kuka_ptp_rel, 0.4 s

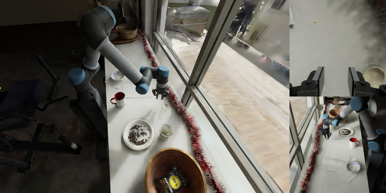R joints -209 -58 105 -137 -89 -94, 586 -162 77, 1 1 -100, 91 -42 1, 28. Camera 319 -729 836, 15 62 -77, 97 -23 0

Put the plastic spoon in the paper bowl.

PTP_REL {A1 -4.83, A2 2.86, A3 -4.87, A4 2.06, A5 -0.72, A6 7.76}
GRIP(28.2)
